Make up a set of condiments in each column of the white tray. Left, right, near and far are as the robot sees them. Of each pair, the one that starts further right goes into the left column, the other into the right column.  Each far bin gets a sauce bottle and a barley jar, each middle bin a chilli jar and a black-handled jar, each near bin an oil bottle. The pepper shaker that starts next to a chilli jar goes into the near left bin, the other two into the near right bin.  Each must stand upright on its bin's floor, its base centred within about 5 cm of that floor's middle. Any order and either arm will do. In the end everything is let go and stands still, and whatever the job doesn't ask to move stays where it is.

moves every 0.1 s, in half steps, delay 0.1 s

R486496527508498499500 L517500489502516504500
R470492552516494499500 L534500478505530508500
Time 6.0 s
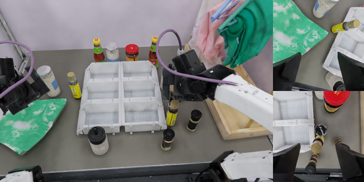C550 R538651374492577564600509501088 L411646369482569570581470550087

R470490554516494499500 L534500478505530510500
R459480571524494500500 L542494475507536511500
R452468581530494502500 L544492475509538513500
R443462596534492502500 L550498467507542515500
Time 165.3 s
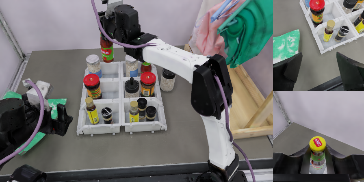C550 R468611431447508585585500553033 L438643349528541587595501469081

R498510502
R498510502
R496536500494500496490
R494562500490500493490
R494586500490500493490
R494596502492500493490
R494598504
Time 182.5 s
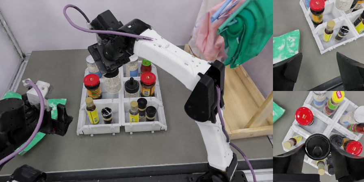C550 R475635393464577553581498558061 L438643349528541587595501469081

R466478532515488517490
R466478530515490517490
R468478528513490517490
R468476528513490517490
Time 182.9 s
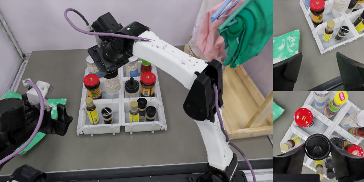C550 R473638395462577552579498561061 L438643349528541587595501469081

R468474528513490517490
R468474526513490515490
R470470522513492515490
R473464518513494515490
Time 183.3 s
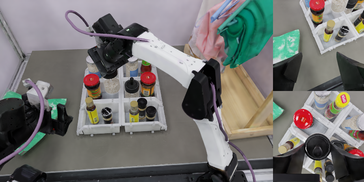C550 R473641397461577551577498563061 L438643349528541587595501469081

R473458516515496517490
R475454516515496517490
R475454516515496517490
R477454516515496517490
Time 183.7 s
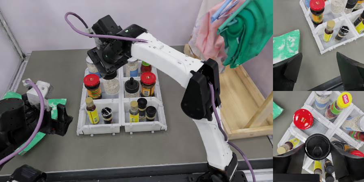C550 R472642397460577550577498564061 L438643349528541587595501469081

R477456514513496517490
R481460511511498515490
R487466507507498511490
R496472504505500508490
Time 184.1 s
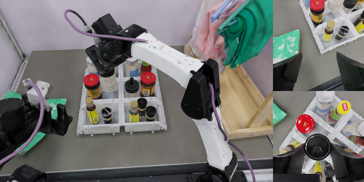C550 R469640399456573552576499565061 L438643349528541587595501469081

R500476500504500506490
R502478500
R504480498
R504482498
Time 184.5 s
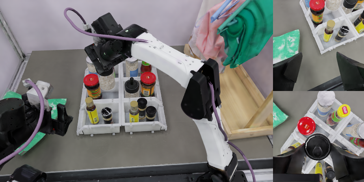C550 R468638400455572553576499566061 L438643349528541587595501469081

R504488498
R502496498
hold
R500506500
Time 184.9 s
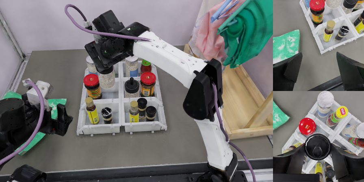C550 R469636399454570554576500565061 L438643349528541587595501469081

R500506500
R502506500
R502506500
R502506500
R500506500
R500506500
R500506500
R502524500
R502540498
R502554500
R500548502
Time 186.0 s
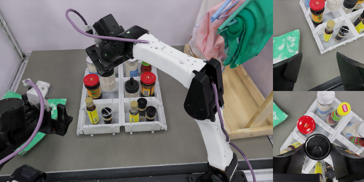C550 R470641399455573552576499565061 L438643349528541587595501469081

R493534508506500506490
R489524511509500509490
R489526509507500509490
R491536509508500507490
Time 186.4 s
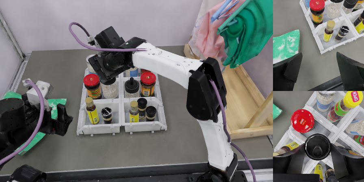C550 R470651398456574552576499565061 L438643349528541587595501469081

R491538509506500506490
R491534509508500507490
R489512509508500507490
R489510509508500507490
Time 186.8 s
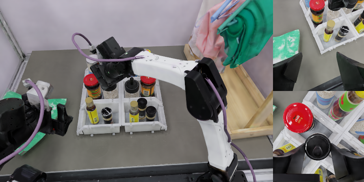C550 R470660398456574552576499565061 L438643349528541587595501469081

R491508509508500507490
R491514507506500506490
R496514506
R496508506
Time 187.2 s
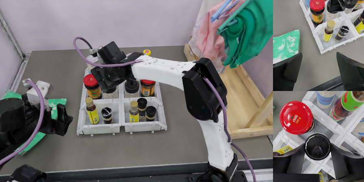C550 R470663398456573552576499565061 L438643349528541587595501469081

R493506508506500504490
R494510506
R496514504
R496514504
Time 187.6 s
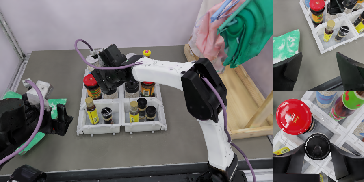C550 R470665398455572553576500565061 L438643349528541587595501469081

R494508504
R494502506
R496500504
R496502504
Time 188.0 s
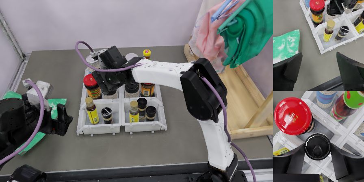C550 R470666399455571553576500565061 L438643349528541587595501469081

R498502504
R498502502
R498502502
hold
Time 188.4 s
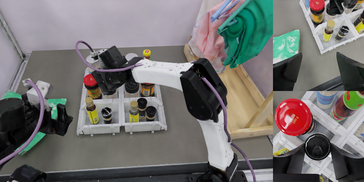C550 R470666399454571554576500565061 L438643349528541587595501469081

hold
hold
hold
hold
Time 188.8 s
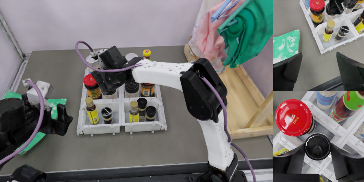C550 R469666399454570554576500565061 L438643349528541587595501469081

hold
R500504500500500498522
R502504500500500498522
R502504500500500498521
R506510496
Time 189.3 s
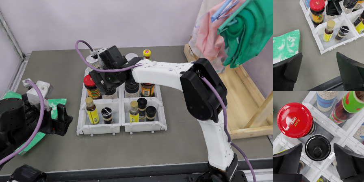C550 R468665400453569555576500565079 L438643349528541587595501469081

R511514493494500494500
R511514493494500494500
R511514493494500494500
R517488481492502493500
R524460476492504493500
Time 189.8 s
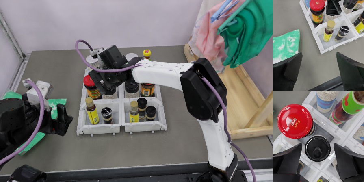C550 R469665400453569555576499565080 L438643349528541587595501469081

R535426460494506496500
R541392453500510502500
R546392443502510504500
R547410435500510504500
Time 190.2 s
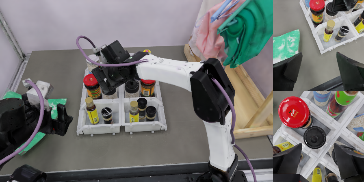C550 R475656396456571555577498563080 L438643349528541587595501469081

R553452431496508500500
R563490430490508493500
R571510435489508491500
R572506441489510491500
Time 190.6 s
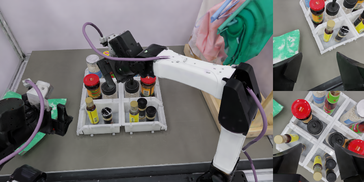C550 R482642388456567559579499561080 L438643349528541587595501469081

R574498445492508495500
R574494449492508495500
R578500451492508495500
R579506457492510495500
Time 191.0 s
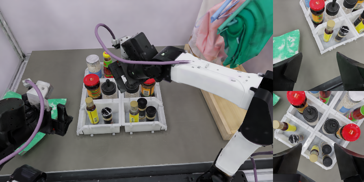C550 R493638380458568560581499559080 L438643349528541587595501469081

R583518458492510495500
R587524460492510493500
R587526462492510493500
R585526464492510495500
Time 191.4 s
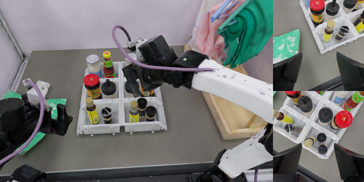C550 R505636374459568561582499557080 L438643349528541587595501469081

R583532462492508493500
R583536462490508493500
R579540459490506493500
R577542459490504493500
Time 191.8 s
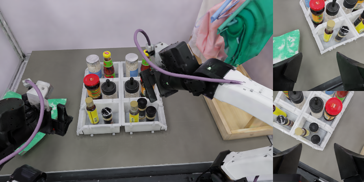C550 R519636369462567564585499552080 L438643349528541587595501469081

R575544457488500493500
R571544455488498493500
R567544458488500493500
R559544462488500493500
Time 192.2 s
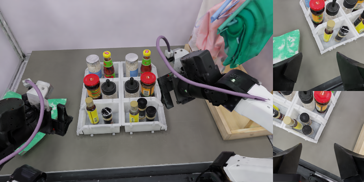C550 R532637364465566566588499548080 L438643349528541587595501469081

R548542467486498493500
R526540478486496493500
R519540479486496495500
R513540481486496495500
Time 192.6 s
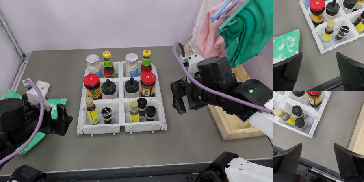C550 R540638360467566567589498546080 L438643349528541587595501469081

R517538481486498495500
R515532483488498495500
R513532485488496497500
R511534485486496495500
